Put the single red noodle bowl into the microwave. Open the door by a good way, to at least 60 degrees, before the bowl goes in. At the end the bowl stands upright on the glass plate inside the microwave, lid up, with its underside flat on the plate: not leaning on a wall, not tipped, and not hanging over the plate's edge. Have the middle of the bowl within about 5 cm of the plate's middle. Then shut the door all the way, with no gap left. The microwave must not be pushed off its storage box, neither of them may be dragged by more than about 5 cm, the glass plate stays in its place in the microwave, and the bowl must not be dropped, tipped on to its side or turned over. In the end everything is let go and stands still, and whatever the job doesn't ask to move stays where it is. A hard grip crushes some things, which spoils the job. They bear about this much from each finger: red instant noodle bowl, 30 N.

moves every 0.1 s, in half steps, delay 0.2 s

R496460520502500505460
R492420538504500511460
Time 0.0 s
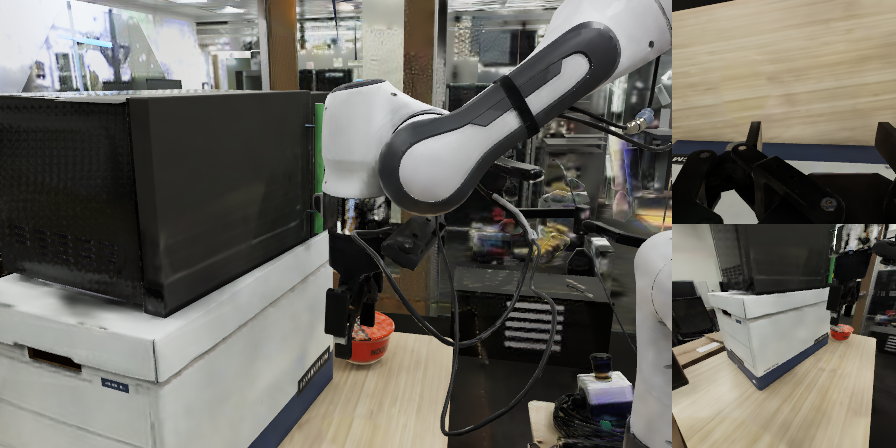C515 R507592419500600505461505408088e616481394

R490382557504500515461
R498358569506498516471
R503350571506498516481
R506352570506498516490
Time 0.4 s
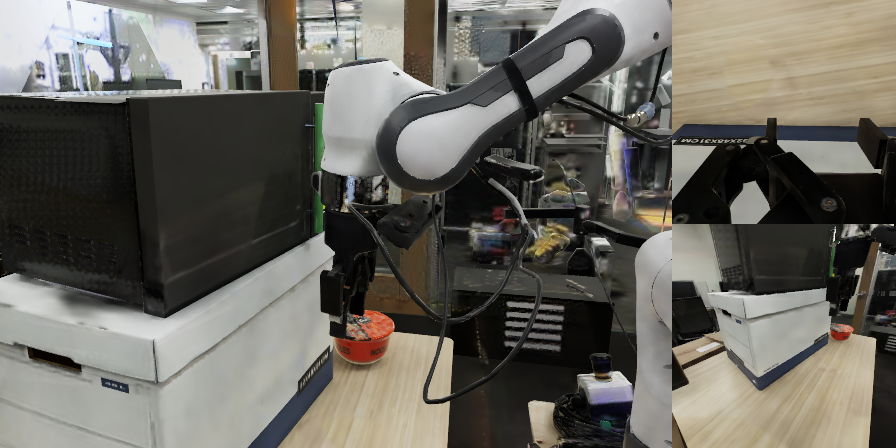C515 R503583423494600506460503408061e619482394

R506356570507496514500
R506360570507496514500
R504362570507496514500
R502364571507498514500
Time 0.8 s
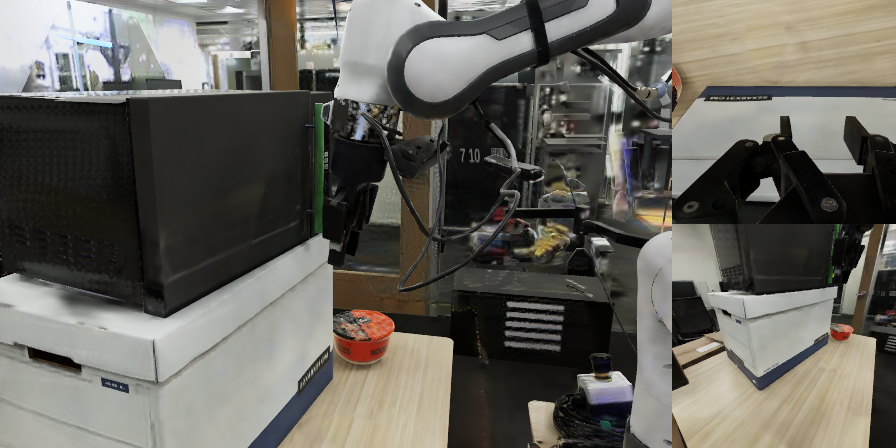C515 R502562433484598509460501408046e626483392

R502364571508498512500
R500364570508498512500
R500364570508498512500
R500364570508498512500
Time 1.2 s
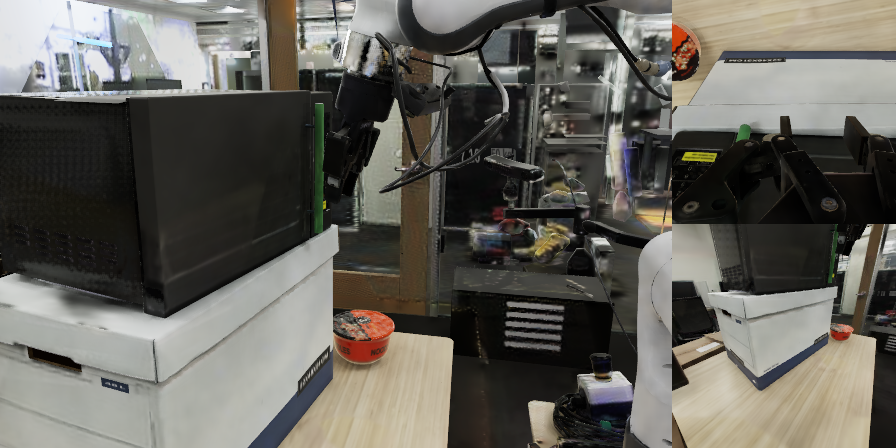C515 R500542442474596511460500408046e629484392

R500364570508496512500
R497366571506496511500
R493366571506498511500
R488368571506498511500
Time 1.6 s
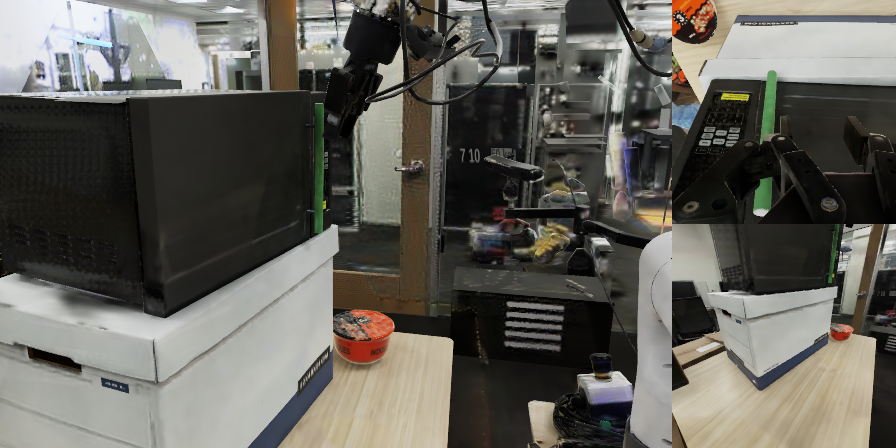C515 R500521452465592515460500408046e629484393

R487410549502498505500
R490450528
R491482511
R492498503497496497500
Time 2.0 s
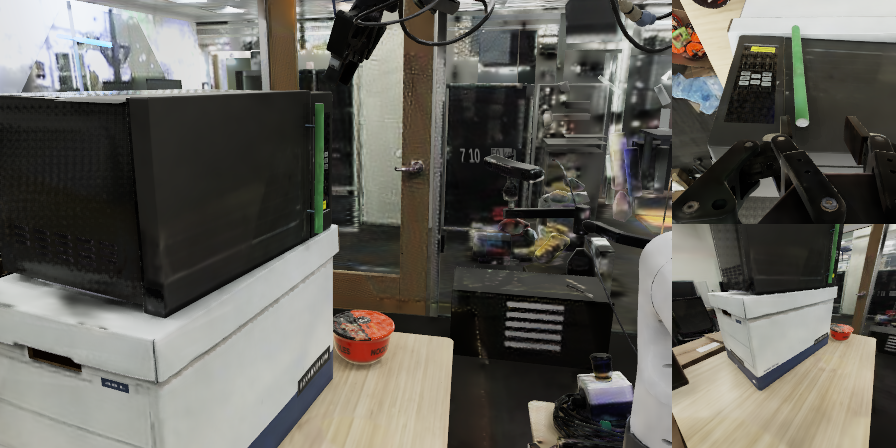C515 R499503461458589519460500408046e627483395

R496500500497496497500
hold
hold
R503498499
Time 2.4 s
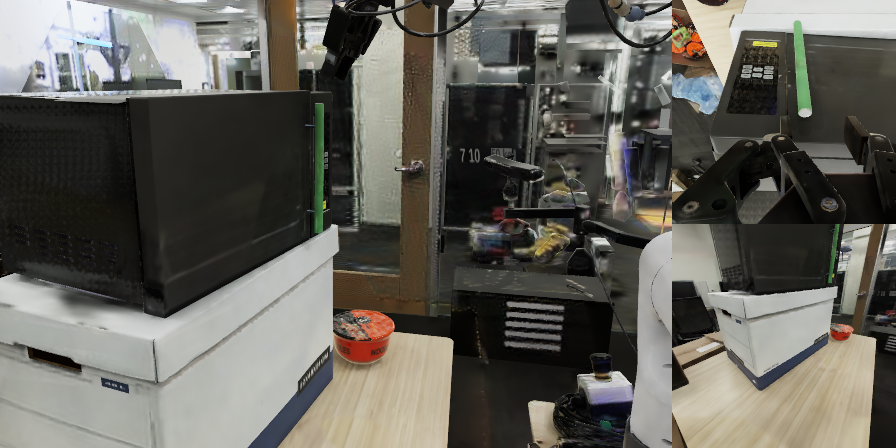C515 R498502462459590518461500408046e624482396

hold
hold
hold
hold
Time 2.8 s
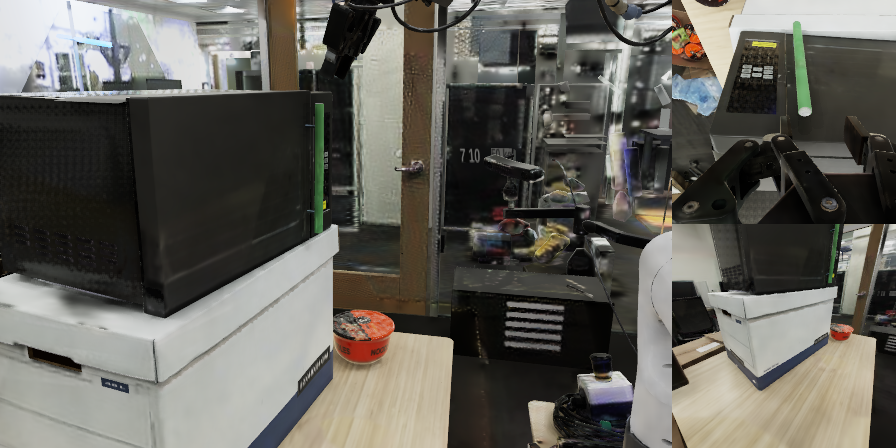C515 R498502462460590517461500408046e623482396

R491528505
R477554512
R472566514
R465576520
R462578521
R469564517
R475550513
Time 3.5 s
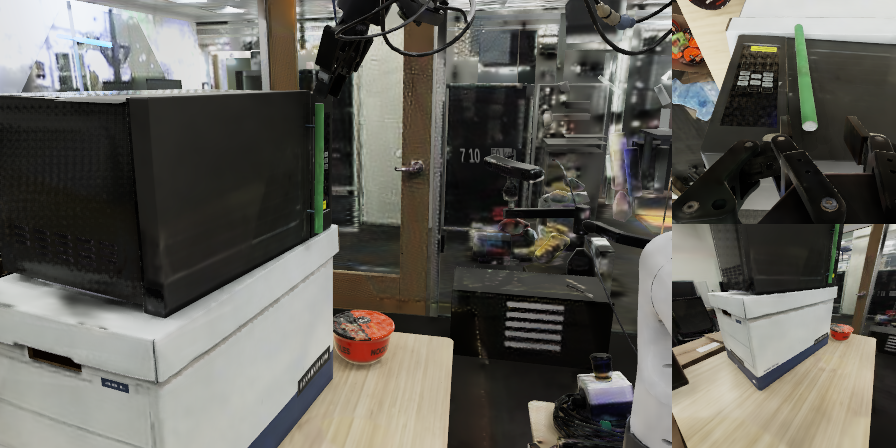C515 R495510464461591516461500408046e622482397

R483532508502498505460
R489518504502498505460
R493510501502498505460
R496506500502498505467
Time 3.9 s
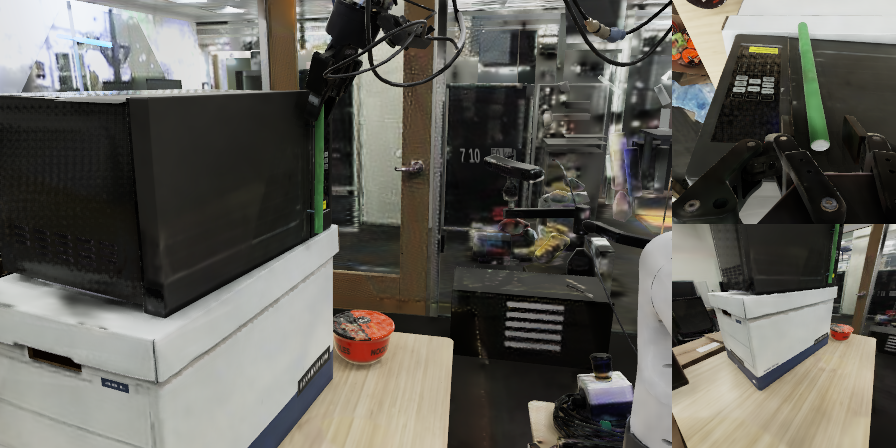C515 R492517466462591516461500408043e620482398

R496504500502500505476
R496504500502500505485
R508504492502502505485
R520504485502506505485
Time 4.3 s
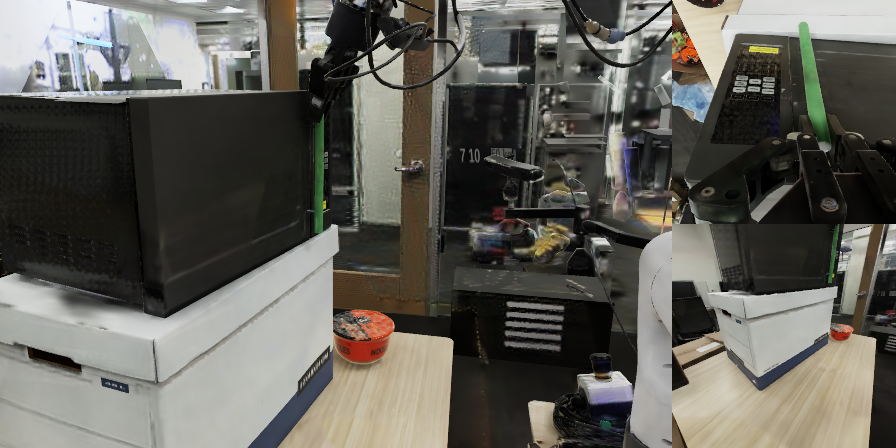C515 R492518466461591516462500408015e620482398

R545504467501512503490
R568504449502520501490
R590504430501524498490
R611504411500528496490
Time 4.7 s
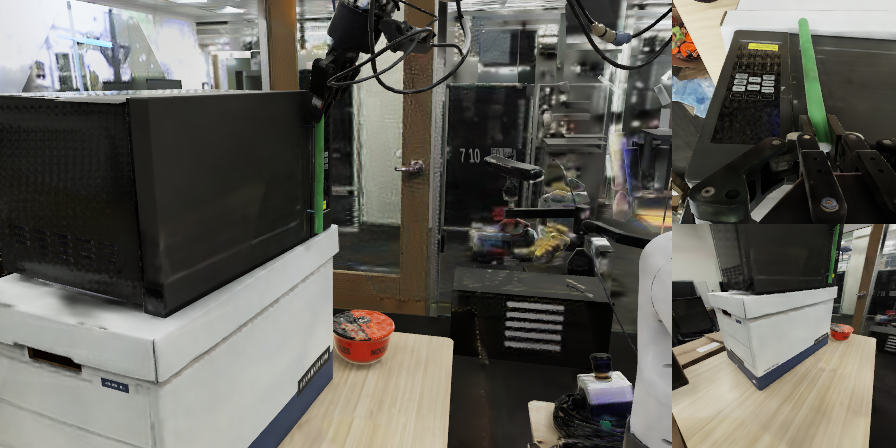C515 R491518466459590517461500408015e621482397

R617504403500526496490
R615504393500524496490
R600504398503524499490
R585504402503524499490
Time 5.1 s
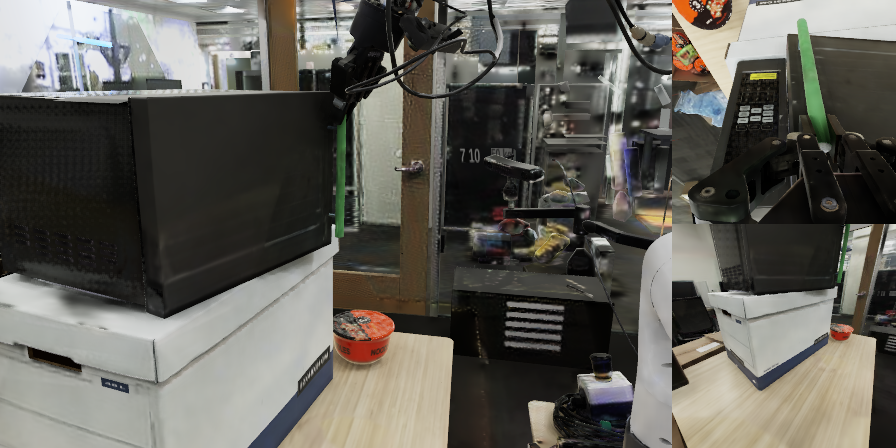C515 R500518460461590521451499413015e630484392

R563504423504520500490
R554502421505520498490
R551502420505522498490
R554502412505524498490
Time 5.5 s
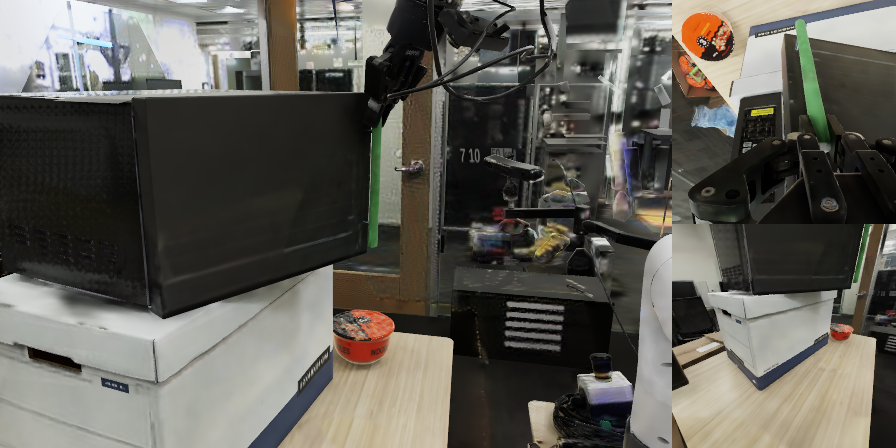C515 R514518447463590524442498419015e643490383

R541502426505520498490
R539502421505520498490
R537502416504520500490
R539502406503522499490
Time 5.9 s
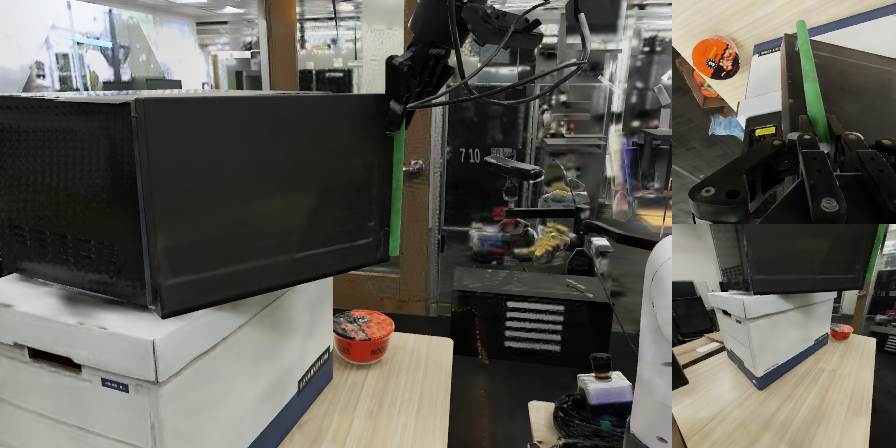C515 R521518437467590527434498425015e650495377

R530502422503518499490
R526502415502520501490
R524502412502522501490
R524502401502524501490
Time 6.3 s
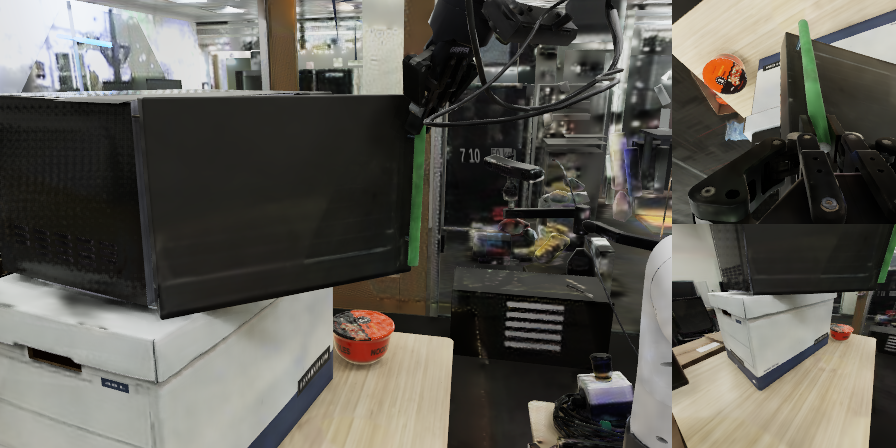C515 R526518427470590531428500430015e654499373

R518502419502518501490
R514502414500518500490
R511502411500520500490
R511502400498524499490
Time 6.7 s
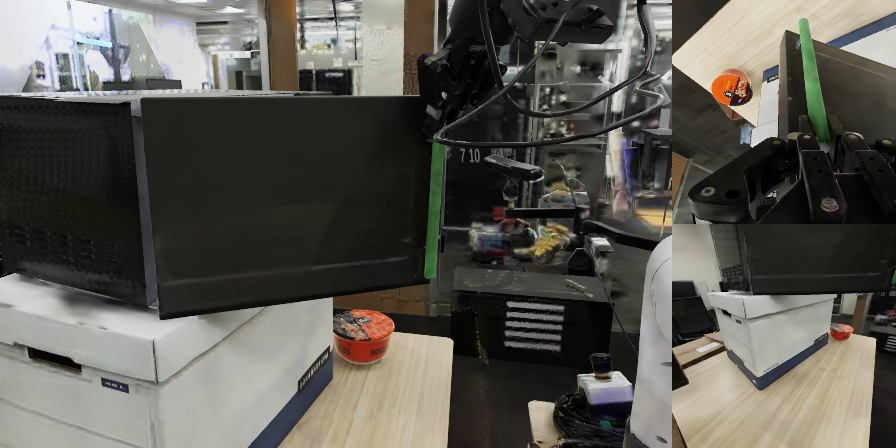C515 R530518414473590535422500438015e657504369

R507502416498520499490
R501502413499520497490
R498502411499520497490
R496502404499522497490
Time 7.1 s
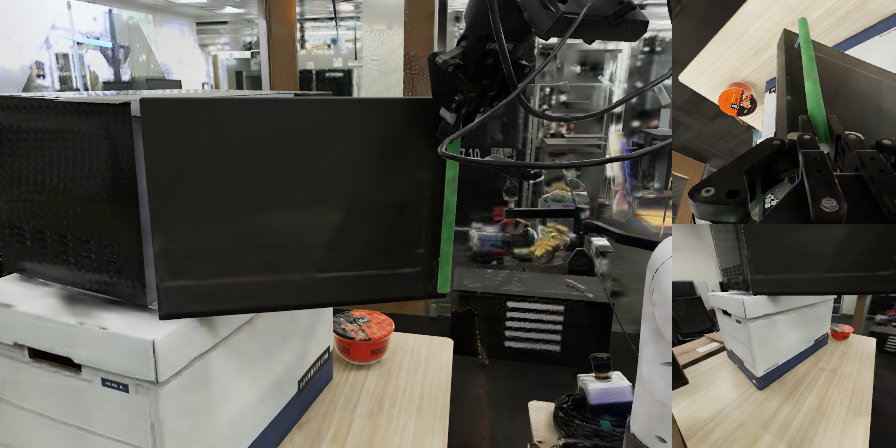C515 R532518402475589537416499445015e658506365

R495502417499518497490
R491502426499520497490
R489502436499520497490
R487502444499520497490
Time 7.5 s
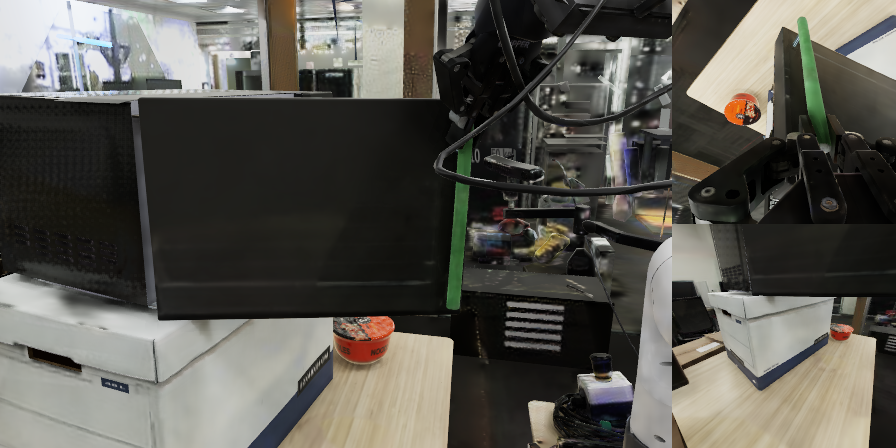C515 R533518391478589539412499452015e657507362

R488502449498518495490
R489502456498516495490
R488502462498514495490
R490502467498512495490
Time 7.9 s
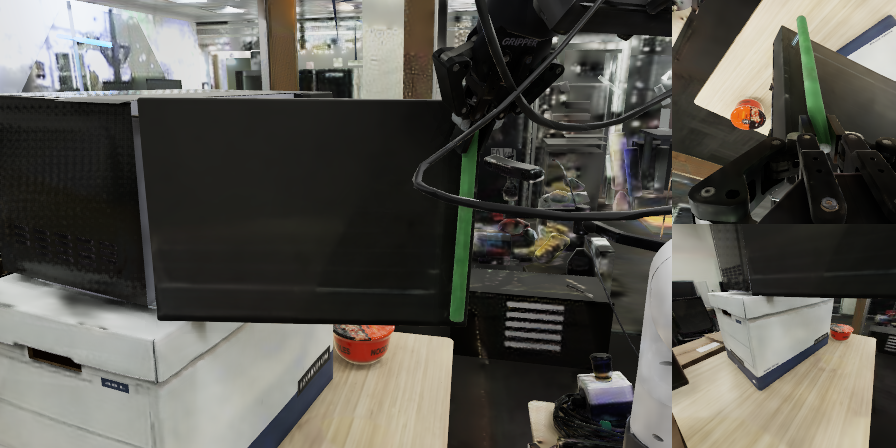C515 R532518383480589541409498459015e654507359

R490502469498512495490
R491502472498510495490
R491502472498510495490
R491502476497510497490
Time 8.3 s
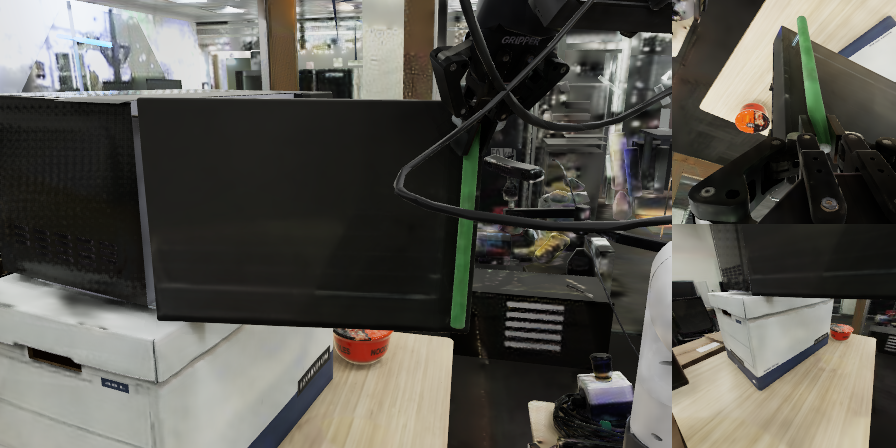C515 R532518380482589542407499462015e653507357

R491502481497508497490
R493502486499506497490
R492502488499506497490
R494502489499506497490
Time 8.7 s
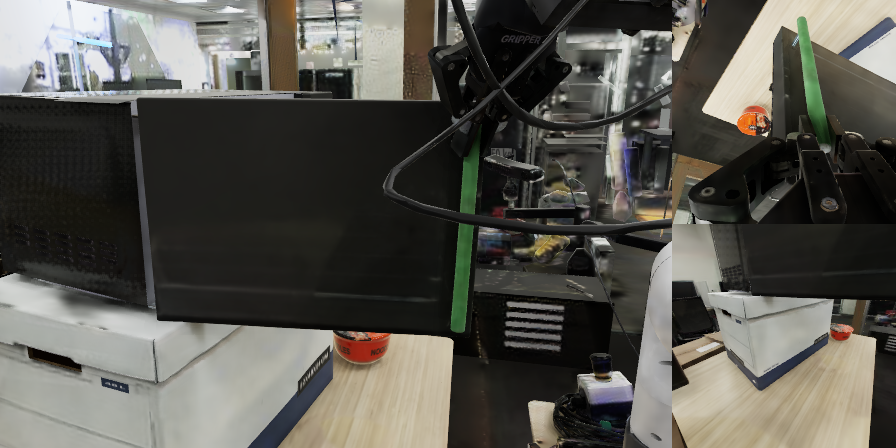C515 R531518378483589542407499464015e652506357

R494502489499506497490
R493502490499506497490
R495502496
R496502500
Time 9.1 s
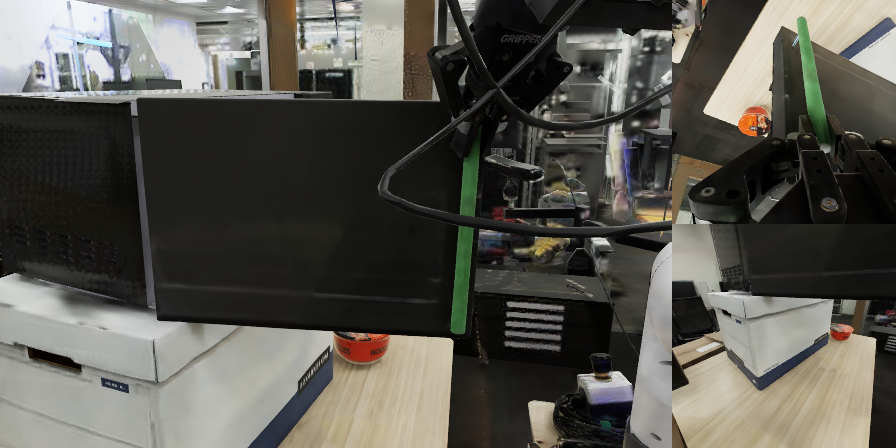C515 R531518377483589542406499465015e651506356

R496502505
R496502505
R496502505
R496502505
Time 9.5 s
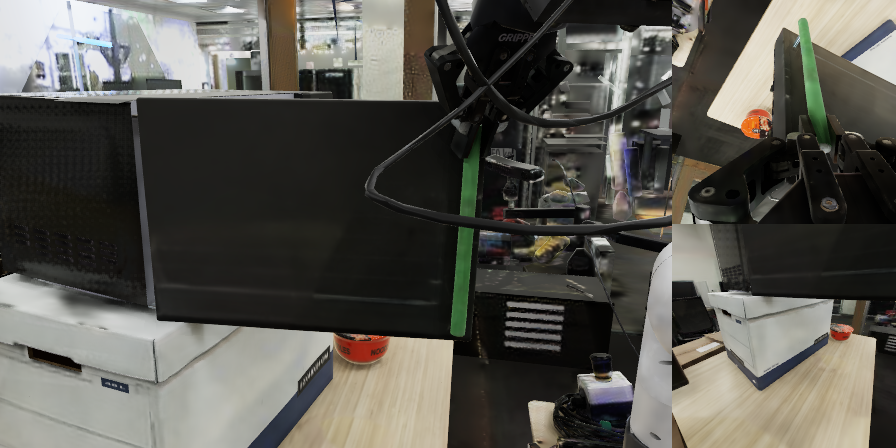C515 R531518376485590541406500467015e650505356

R496502505
R496502505
R498502505
R498502505
R498500505500500500518
R496498505500500500518
R500490496500500500518
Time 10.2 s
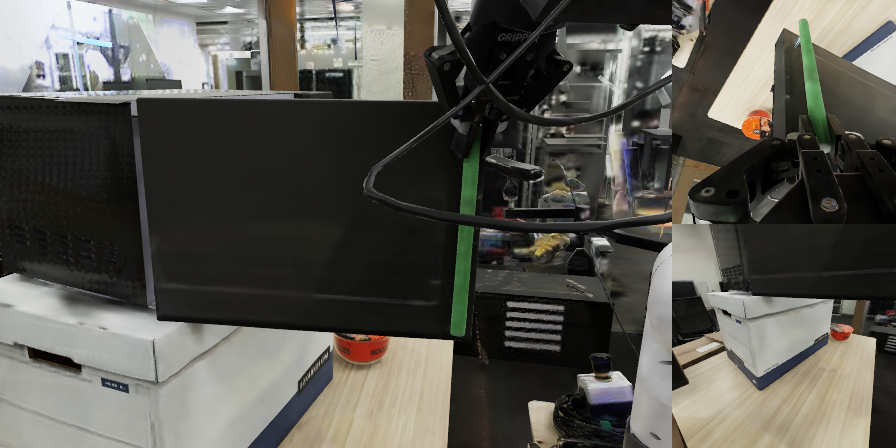C515 R531518376485590541406500467015e649505356

R505480485502500501510
R515434472
R522394464501500503500
R518372493498498505500
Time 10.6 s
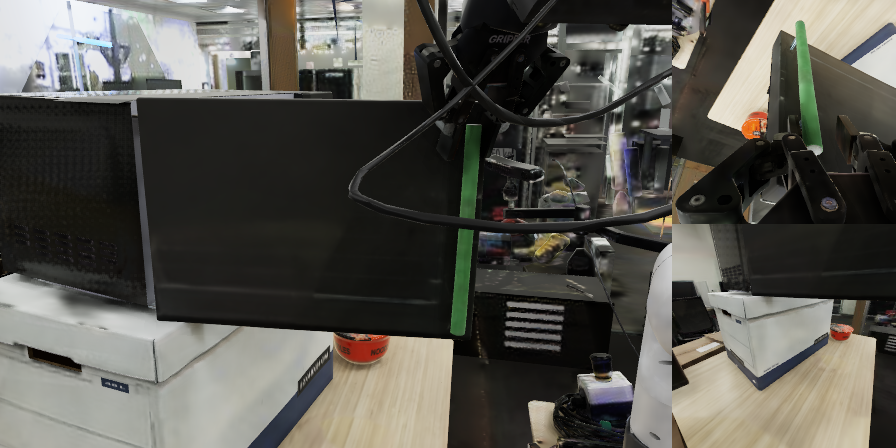C515 R530519376487590541406501467034e648504356

R510368526495498507500
R506394566493498506500
R505420594492496503500
R507444599495494502500
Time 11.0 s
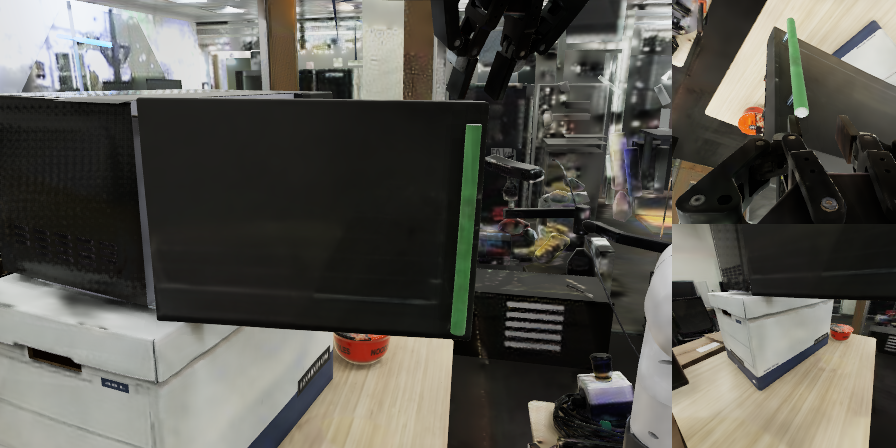C515 R530503373483591538406496466034e644501357

R510468601495494502500
R510484601498494505500
R512494602499492508500
R514500576501492507500
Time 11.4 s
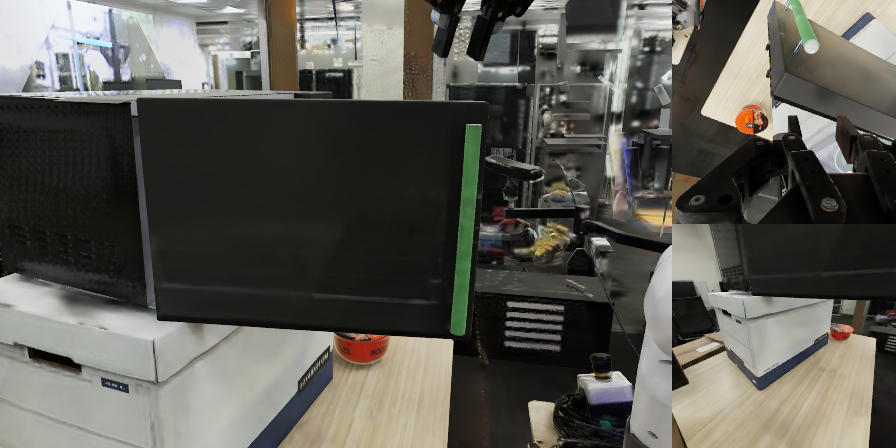C515 R529496386482593532406493466034e640496361

R516512577501492507500
R515522579501492507500
R517530591501492507500
R520526574501492507500
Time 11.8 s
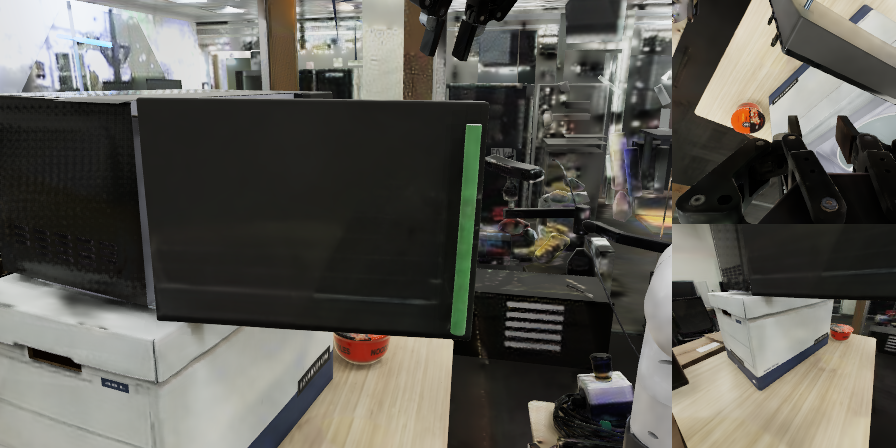C515 R527497398480594527407490466034e641495364

R520532574501492507500
R520538574503492508500
R520544583502492510500
R521536566503492508500
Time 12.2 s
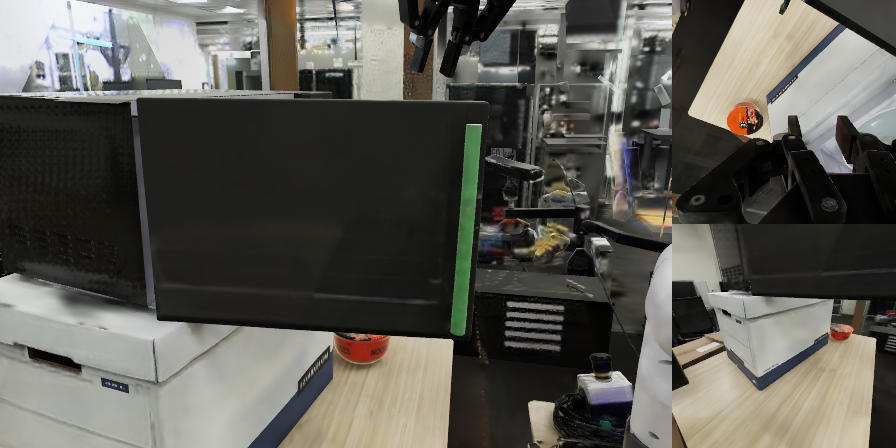C515 R526501409478595524407487465033e642495366

R522544564501492507500
R522550564500492509500
R519558572500490509500
R521548557503490508500
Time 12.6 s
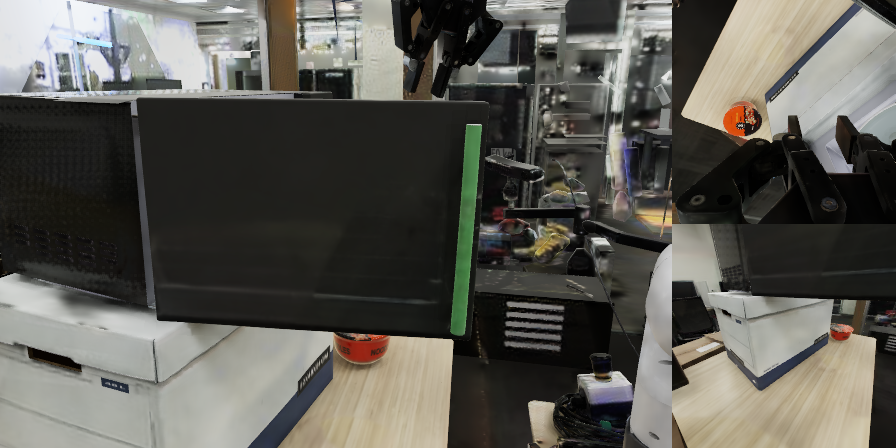C515 R526507419475595520408484465033e643495368

R520552555500490509540
R520556555500490509540
R518562563500490511540
R518552549500490509540
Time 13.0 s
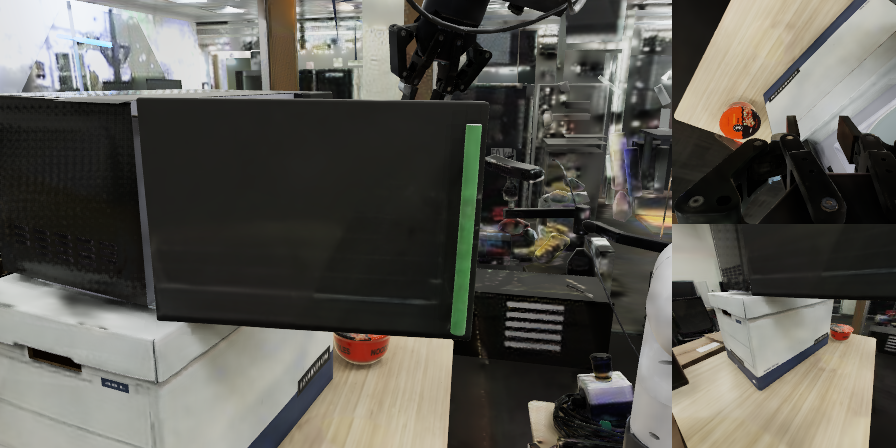C515 R526515428473595517408480465041e645495369

R518554549500490509533
R515556550500490509524
R514564558498490510515
R513552545499490508506
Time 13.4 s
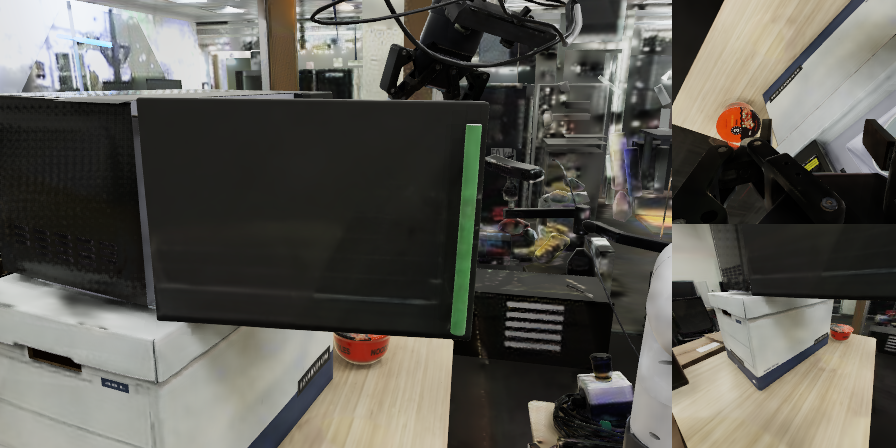C515 R526523437471595514409477465077e646495371

R511554549499490508500
R509556550499490508500
R507562558499488508500
R507552544499488506500
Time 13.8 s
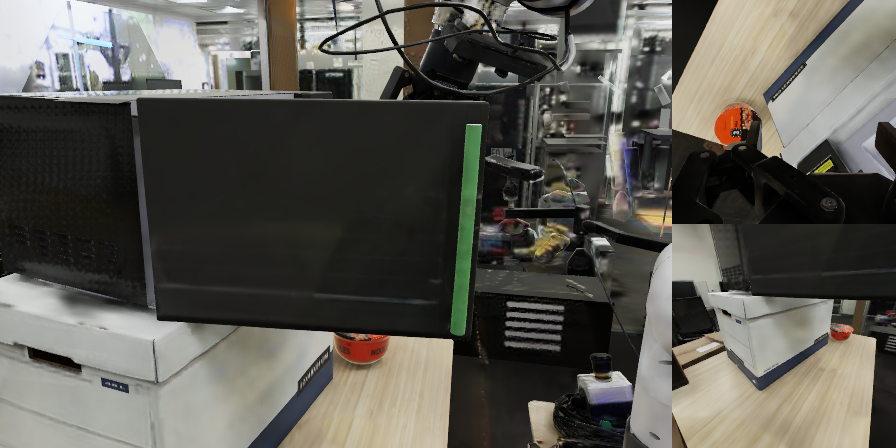C515 R527530444468594511410474465088e646495372

R506554546497488507500
R504554550497490507500
R505560557496490509500
R503550543499490508500
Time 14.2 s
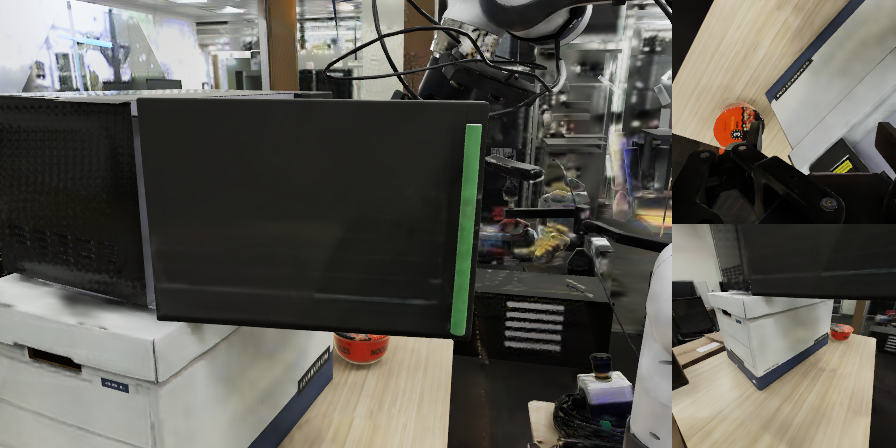C515 R528540454466594507411471465088e644493376

R503552543499488508500
R500554544496488509500
R499560552496488509500
R498548539496488509500
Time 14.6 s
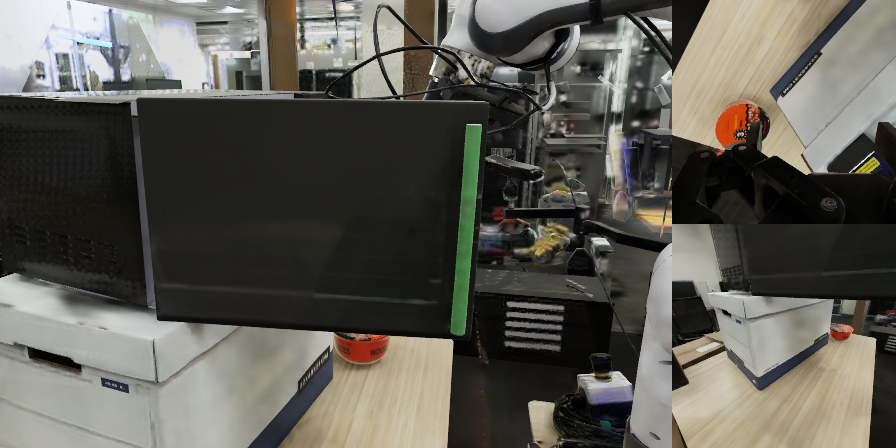C515 R529548463465593505412468465088e642490380

R497552542496488509500
R494552543496488509500
R495558550495488511500
R496546540496490509500
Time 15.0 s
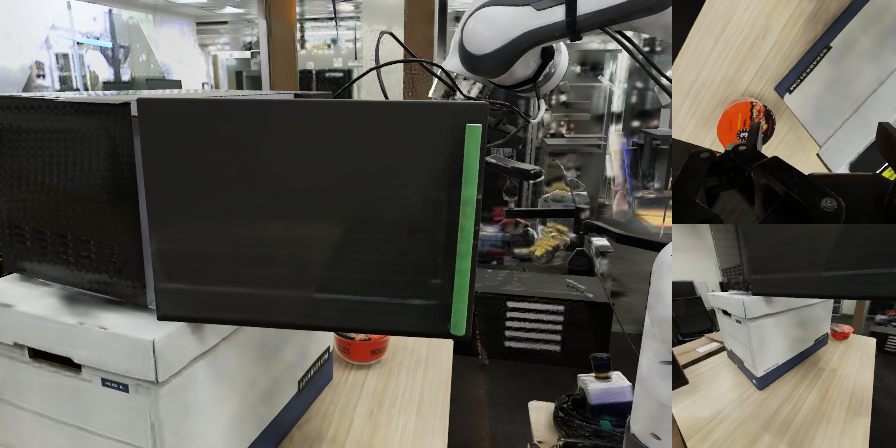C515 R530556472463593501413466464088e638487386

R494548543496490509500
R492550547496490509500
R491554555495488511500
R491542546497490507500
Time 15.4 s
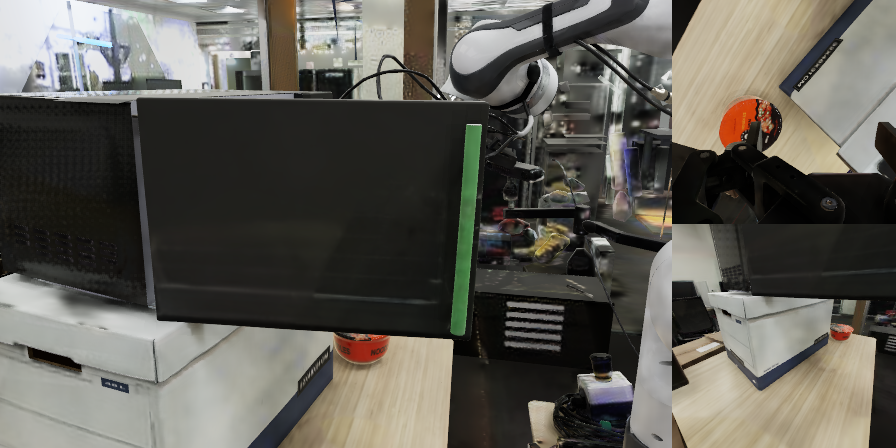C515 R530564479461592498414463465088e634485391

R491544551497490507500
R489546554497490507500
R489552561496490509500
R491542551499490508500
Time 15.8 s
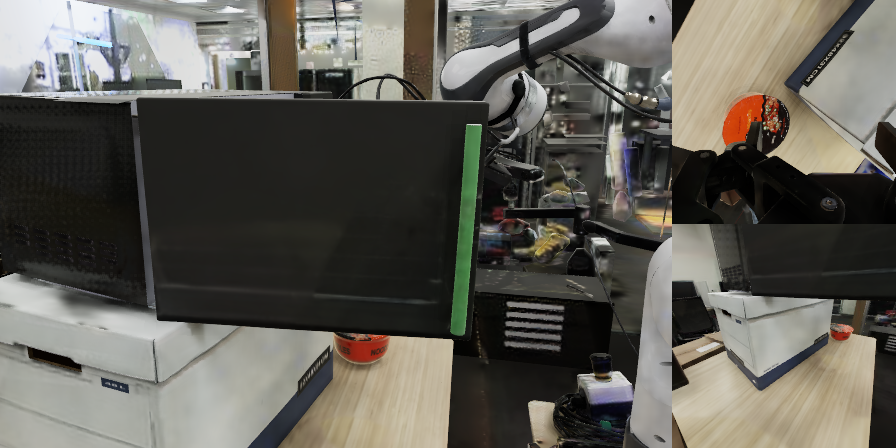C515 R531573487458591494416459465088e627483399

R491546555499490506500
R490548557498490505500
R489554565497490507500
R492544553498490505500
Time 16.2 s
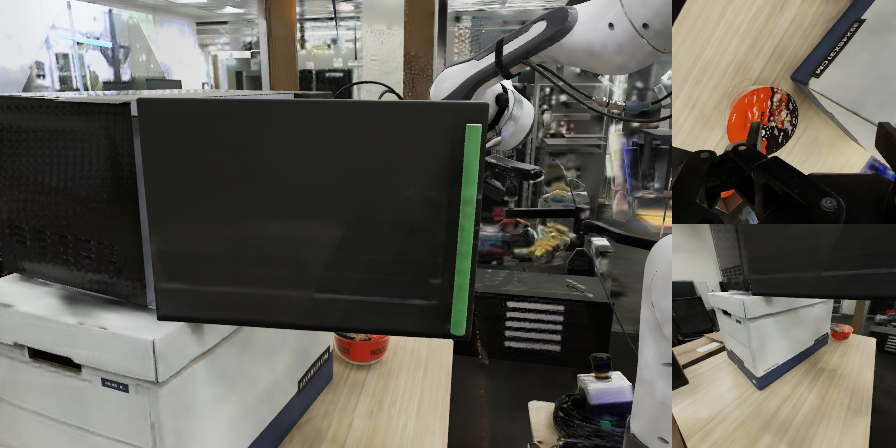C515 R531581495456589490417455466088e618482406

R494548554498488504500
R494550554497488503500
R493554560496488505500
R495544550497488503500
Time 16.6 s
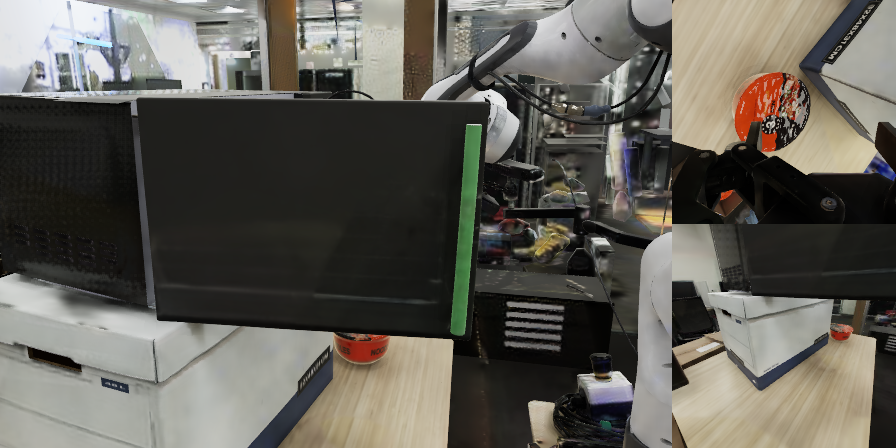C515 R531589504453587488419452466088e605483413

R495550555497488503500
R495554557497488503500
R499558563496490505500
R500546550497490503500
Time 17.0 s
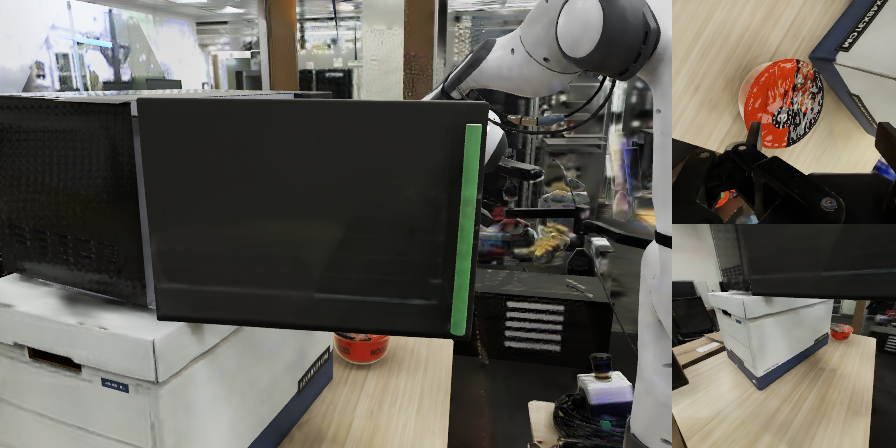C515 R530597512451586484421449467088e589486420

R494552548497490503500
R488554547497490503500
R483556547498490505500
R488544538498490504500
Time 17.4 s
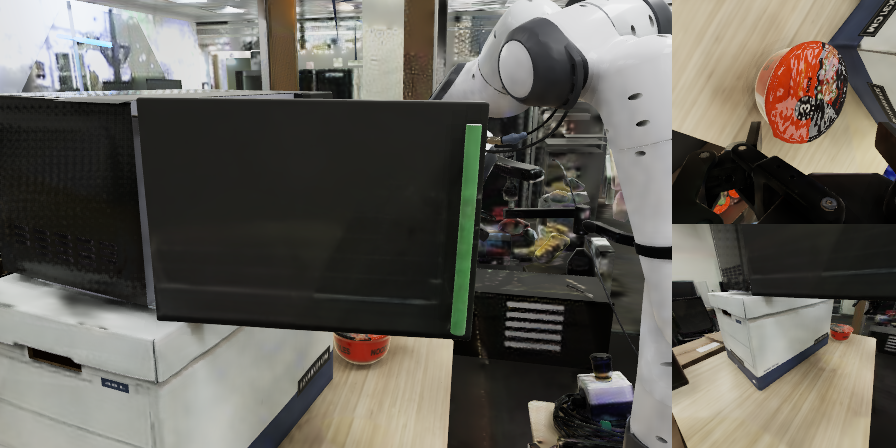C515 R531607520451585481422447467088e576494428

R487540534500490504500
R488530527500492504500
R485520524500492504500
R487512520500492504500
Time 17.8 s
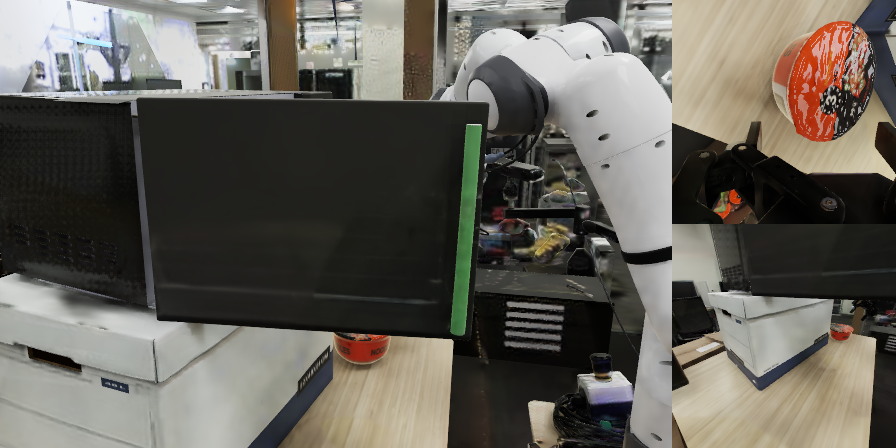C515 R531616525451584479422446468088e570501436

R486504516502492505500
R488498512502492505500
R487494510502494505500
R488492508502494505500
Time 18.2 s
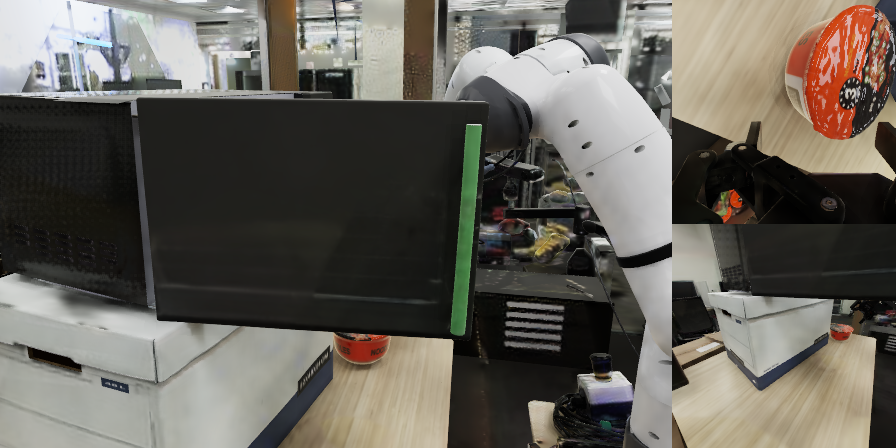C515 R530623529451584477422446468088e567507441

R488492508501494507500
R489492506501494507500
R491488505502494505500
R492482503502492505500
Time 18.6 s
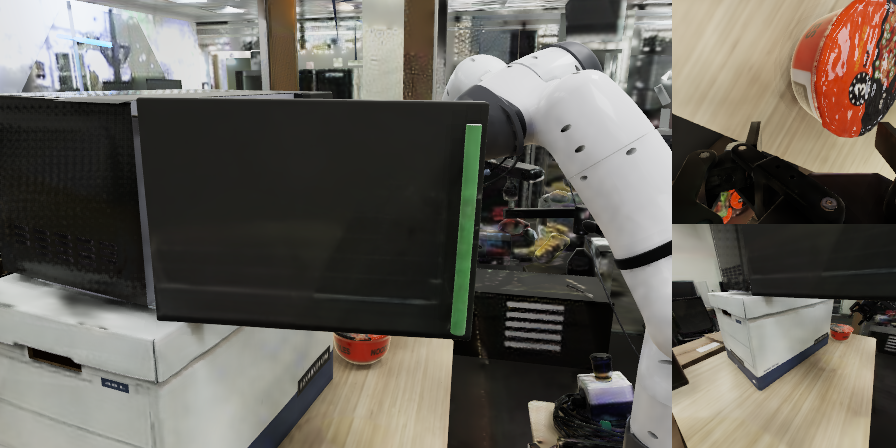C515 R529626531451584477422446468088e566510443

R491476500502492505500
R490474498504494506500
R491472496504494506500
R491472496504494506500
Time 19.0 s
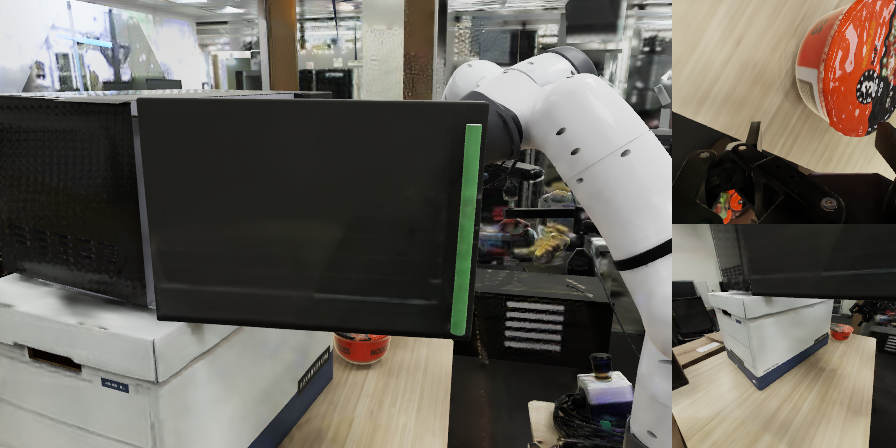C515 R529627531451584476423445468088e565511444

R492474494503496503500
R494476493
R499482493
R501488492
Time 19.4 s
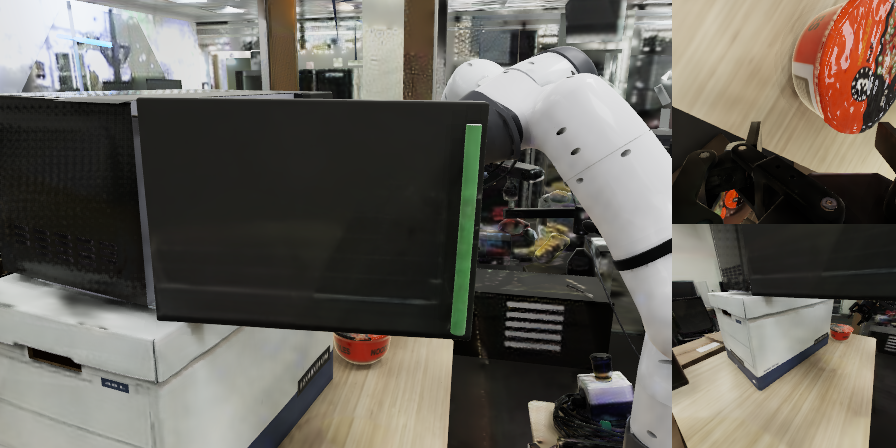C515 R528626532450583477424445466088e565511444

R504498491
R507504490
R507506490
R505506493
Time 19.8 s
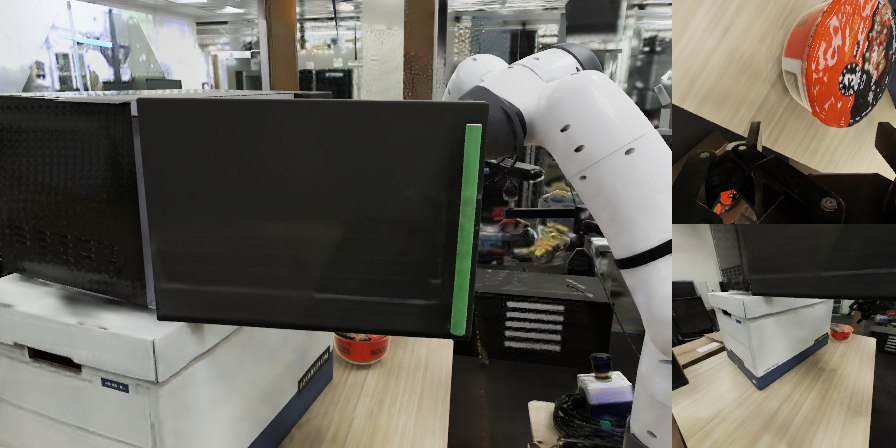C515 R527623532448583477425444465088e566510444

R505502498
R504500502
R505500504
R502500505
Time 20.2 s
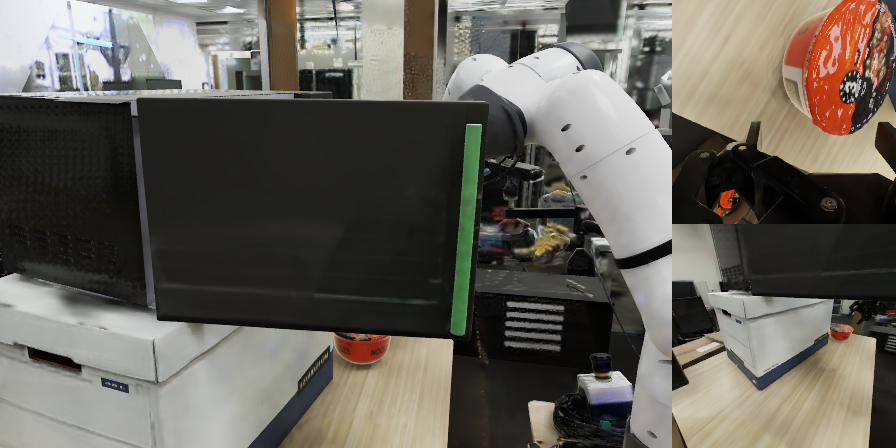C515 R527624531449583476425443466088e566510443

R502500505
hold
hold
hold
hold
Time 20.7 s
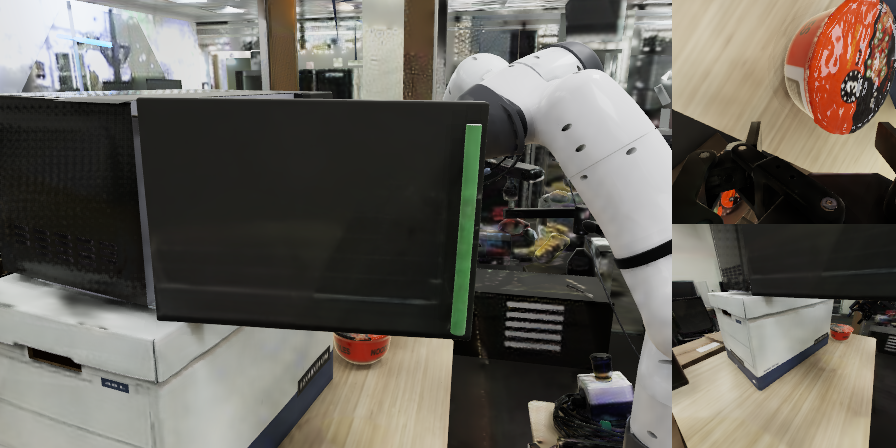C515 R528624531449583476425444465088e566509443

hold
R481520487
R461540474
R453550468
R439560464
R434566466
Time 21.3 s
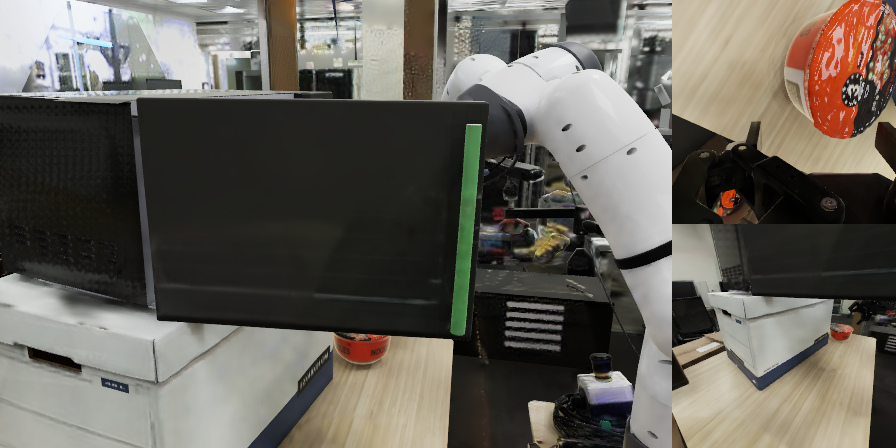C515 R526626529451584476424445464088e565510443

R440562473
R458558486
R473552497
R487550505500504504500
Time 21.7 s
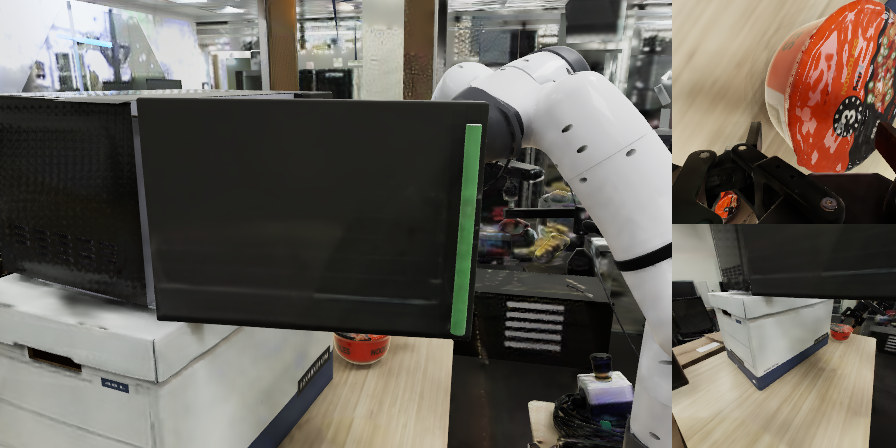C515 R518633523451584476424446464088e562511441

R491550509499504506500
R491538511499502506500
R491530511499502506500
R498532504
